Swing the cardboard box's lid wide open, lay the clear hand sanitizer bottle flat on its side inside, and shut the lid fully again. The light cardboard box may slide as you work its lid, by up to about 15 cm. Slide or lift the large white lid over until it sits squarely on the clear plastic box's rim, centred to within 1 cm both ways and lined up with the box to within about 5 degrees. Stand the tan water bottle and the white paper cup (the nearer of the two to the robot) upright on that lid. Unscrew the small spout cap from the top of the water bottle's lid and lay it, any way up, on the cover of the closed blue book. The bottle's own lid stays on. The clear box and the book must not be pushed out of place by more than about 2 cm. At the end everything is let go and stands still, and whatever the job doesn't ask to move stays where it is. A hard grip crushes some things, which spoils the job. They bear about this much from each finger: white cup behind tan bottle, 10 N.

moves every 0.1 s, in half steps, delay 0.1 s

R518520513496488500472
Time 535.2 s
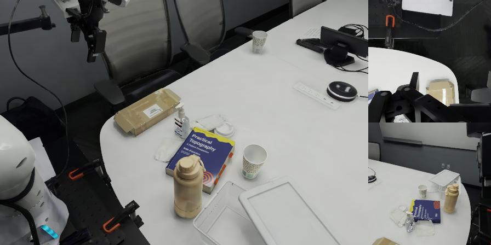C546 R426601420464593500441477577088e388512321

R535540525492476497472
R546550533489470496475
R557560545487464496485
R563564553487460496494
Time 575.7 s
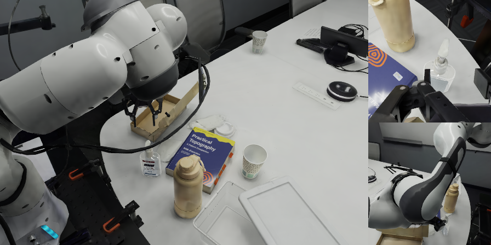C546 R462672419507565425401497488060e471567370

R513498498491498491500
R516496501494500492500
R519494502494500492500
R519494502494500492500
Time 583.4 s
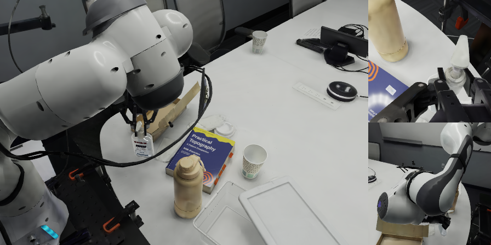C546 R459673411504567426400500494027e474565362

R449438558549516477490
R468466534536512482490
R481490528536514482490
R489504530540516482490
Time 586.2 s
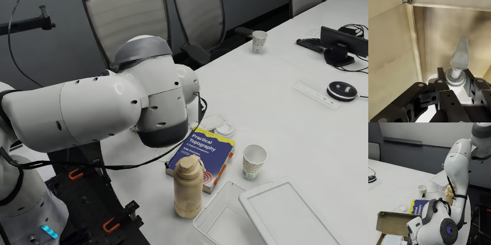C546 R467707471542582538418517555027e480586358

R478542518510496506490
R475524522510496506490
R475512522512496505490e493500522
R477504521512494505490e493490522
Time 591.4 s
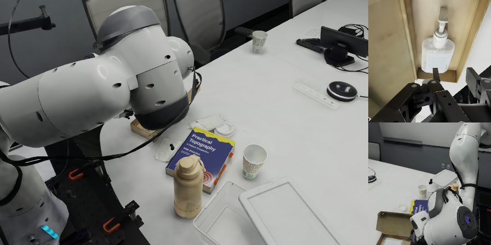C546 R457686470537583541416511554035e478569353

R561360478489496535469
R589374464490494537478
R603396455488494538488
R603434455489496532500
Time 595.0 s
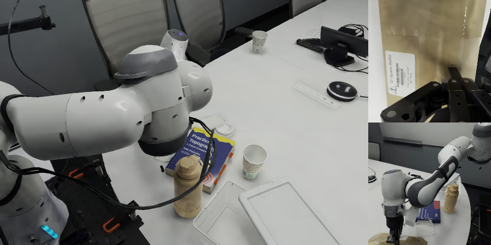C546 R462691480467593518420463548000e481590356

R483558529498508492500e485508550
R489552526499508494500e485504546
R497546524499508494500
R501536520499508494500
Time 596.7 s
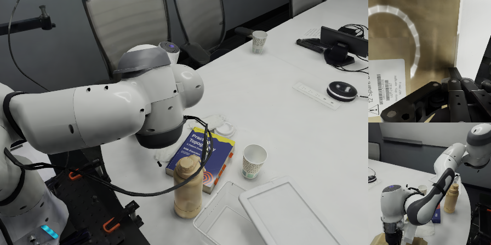C546 R457703485468593519421463549001e478593364

R553350464495504494540
R554338448493502495540
R536384448493500495540
R518436455492498493540
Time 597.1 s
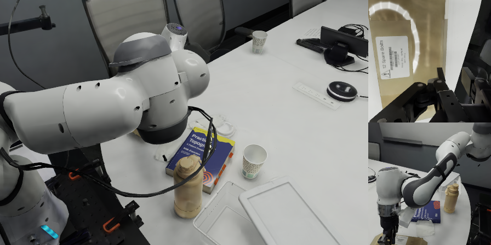C546 R464684485469592522422462550033e479584359

R500480464493498495540
R490498476494498496540
R493502481494500496533
R498500483494502496525
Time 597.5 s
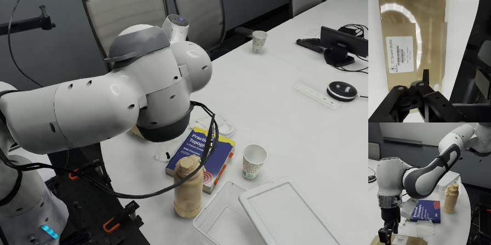C546 R465678482469593520421463549067e480579355

R503498485494502496516
R506496490495502496507
R506494495
R504496498
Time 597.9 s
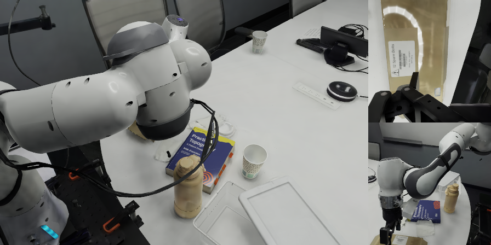C546 R465679480470594519421465550088e480577355

hold
R497502504
R498504505
R496504506
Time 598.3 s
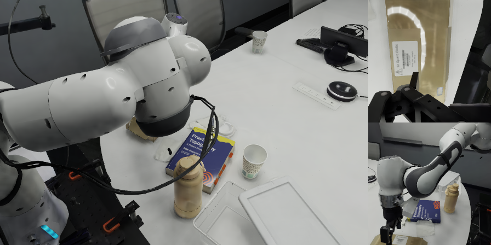C546 R466678479471594518420466550088e479575355

R499502507
R501500506
R501500506
R503500505
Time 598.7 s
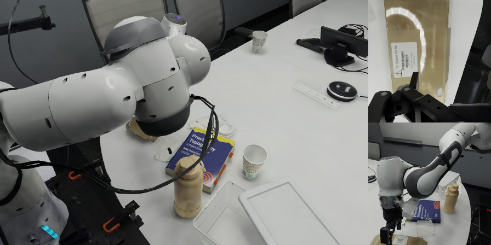C546 R465678479471594518421466551088e479575356

R503500505
R503500505
R502500504
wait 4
R505494475498506501472
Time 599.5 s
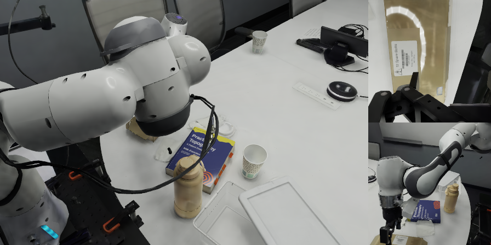C546 R466678479472594518421466551088e479575355

R514484448496512497472
R520476420494516496475
R517474419495514496484
R518466408495514494494
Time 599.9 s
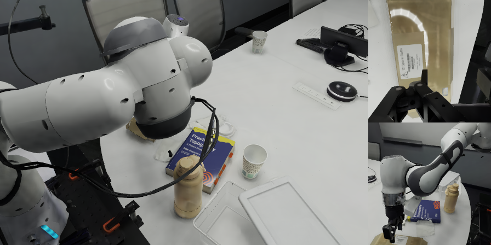C546 R468678475472594518424466556063e480574352

R517462401494514492500
R518460394491516491500
R511466411493512490500
R512466409493514490500
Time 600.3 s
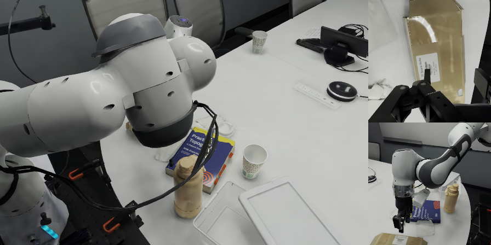C546 R472674464474595518429469563060e479568342

R512464404493516490500
R514462396490516489500
R511468411493512490500
R512468409493514490500e468444429
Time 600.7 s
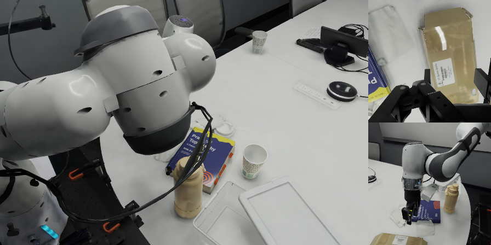C546 R475670453477596517433472569060e477561333

R512466404491514491500
R514464396491516491500
R511470411491512491500
R513468406490514489500
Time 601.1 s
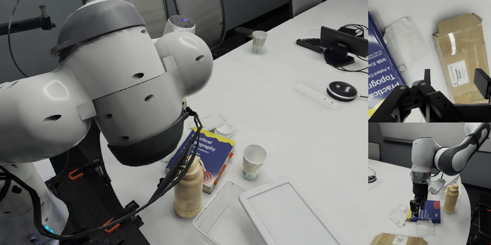C546 R478666442480597517439475575060e474556324

R512468404488514490500
R514464396488516490500
R508470410489512492500
R508470406489514492500
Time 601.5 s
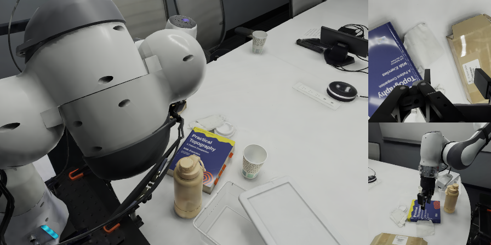C546 R481663432484597516444478580060e469550315

R506470402487516493500
R509466394487518493500
R506470410487514493500
R506472405486514494500e438460449
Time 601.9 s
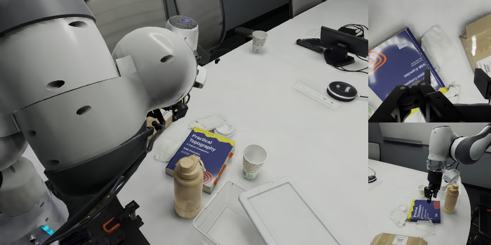C546 R485659421488598515451481585060e462545307

R506472401486514494500e435462448
R507468395486516494500
R505472412488514495500
R506472410487514496500
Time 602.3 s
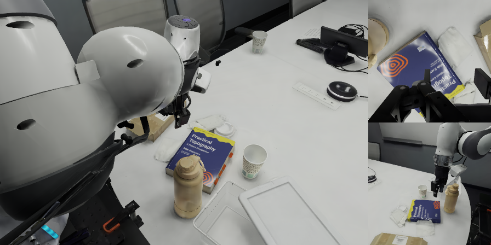C546 R488655409491599512457485589060e455542299

R507472407487516496500
R509468399486518494500
R506474414487514496500
R505474412487514496500
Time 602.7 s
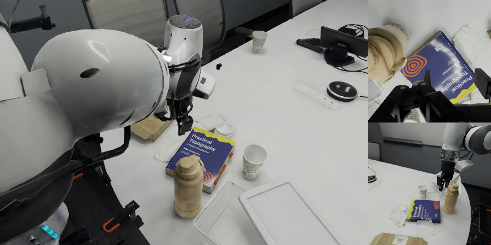C546 R491651398494599510465489593060e447540292

R505474408487514496500
R507470404487516496500e429488458
R505474417488514495500e436490463
R502476425489512496500
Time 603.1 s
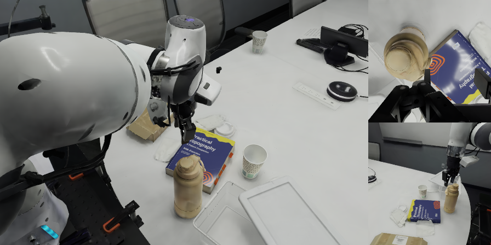C546 R494648386497600506472493596060e439538287

R500478435492512497500
R500478442492510497500
R499478449494508496500
R495480455495506498500
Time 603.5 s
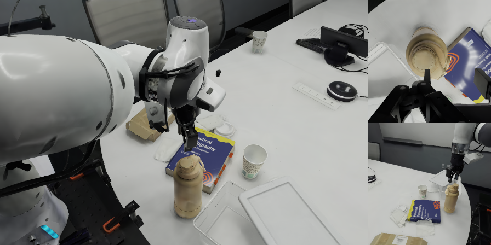C546 R496646378498600503477496597060e433537284

R494482462495506498500
R493484465495504498500
R493486468495504498500
R494486470
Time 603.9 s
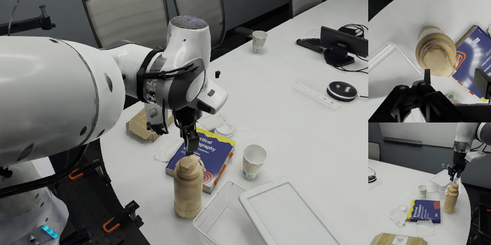C546 R497645374499600502480498598060e430537282

R495486469497504499500
R493486472
R493488477
R491488482
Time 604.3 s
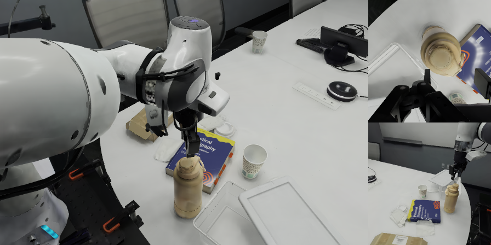C546 R497644372499600501482498598060e429537282

R490490485
R488490486
R488490486
R492492488
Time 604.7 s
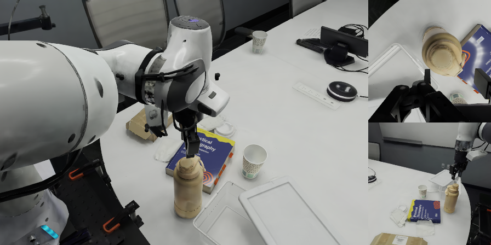C546 R497643371499600501482499598060e428537281

R495496491
R497498495
hold
hold
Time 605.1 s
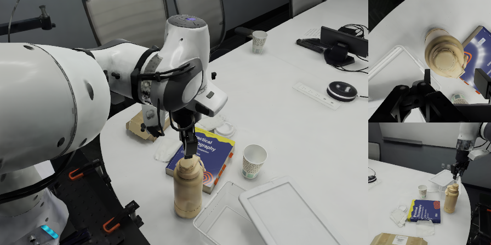C546 R496643370499600501483499598060e426537280

hold
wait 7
R503528501
R503556501
R501582502
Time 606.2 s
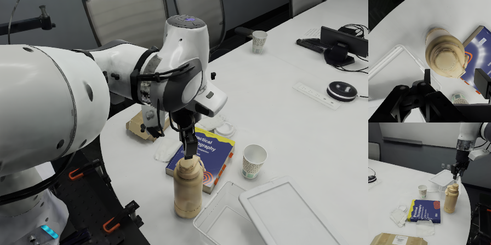C546 R496644369500600500482500598060e427538280

R501594506
R504570507
R504550507499506498500
R508536507498506496500
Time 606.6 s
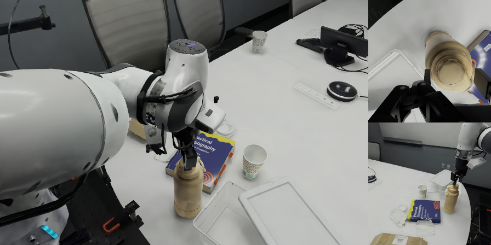C546 R495654369498600501479499598060e431539280

R509530504498506496500
R509526504498506496500e521492519
R509520504498508496500
R509516504498508496500
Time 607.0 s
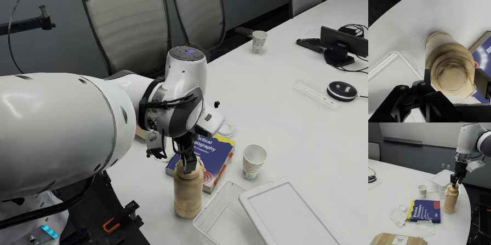C546 R495658369498600500479499598060e433540281

R508512507501506497460
R508510507501506497460
R508508507501506497460
R508508507501506497460
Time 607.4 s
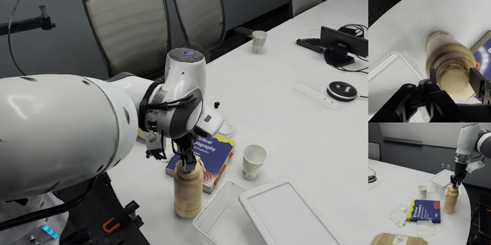C546 R495659369499600500479500598043e434540282

R507508505501506497460
R508508503499506498461
R505508502499504498461
R505508502
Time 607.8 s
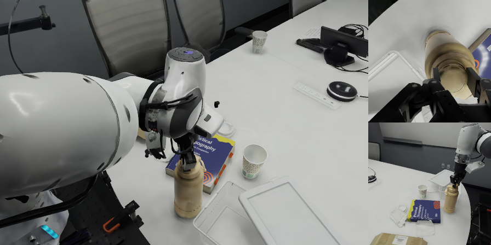C546 R495659369500600500481500598039e434539282

R505508502
R504508500
R503508501
R503508501500458500490
R503508501500412500490
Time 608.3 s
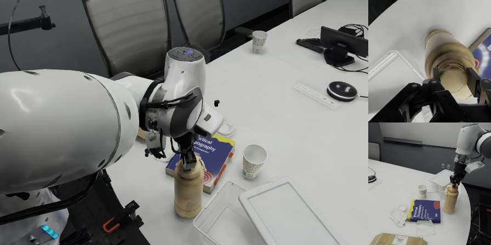C546 R496659369500600500479500598039e434539282

R502508499501374502490
R497508499500356504490e517566453
R496510500500348504490e517578444
R492510502501344506490
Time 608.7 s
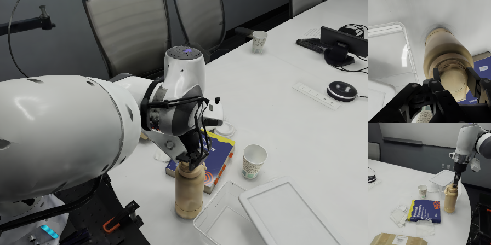C546 R497659369502600498428503569039e435541281

R490510503502344508490
R488510504502342508490
R487500505502376508490
R485490505502410508490
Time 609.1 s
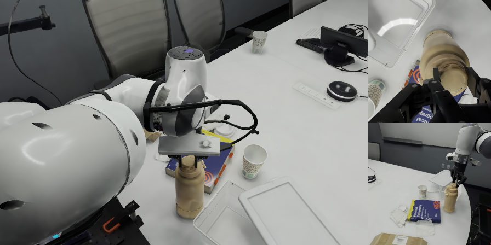C546 R498659369503600499400503500039e436549276

R488466506501446506490e494540471
R489440505502470504490e485528474
R492444506505484504490
R491458505505490506490
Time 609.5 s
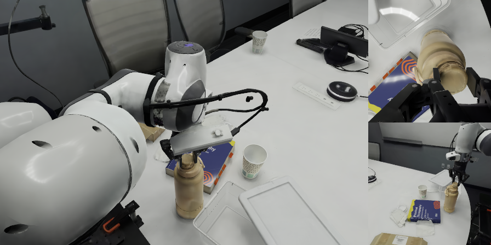C546 R497655369503600497404502472039e437552273

R490478498505494506490
R489486496506496508490
R489488496506496508490
R489488496504496507490
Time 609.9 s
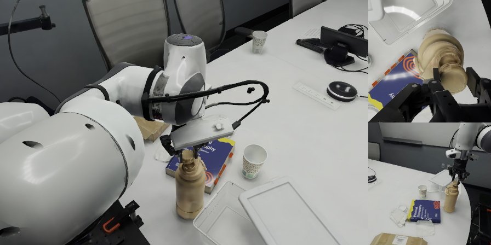C546 R497653370503600498405502470039e436553273

R492488497503498505490
R495490498
R496494502
R498498501
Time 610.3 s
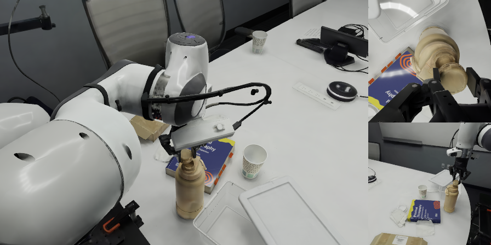C546 R496651369500600500405500469039e435554271

hold
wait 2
R514494527500506500490
R526486552500510500490
R539478577500516500490
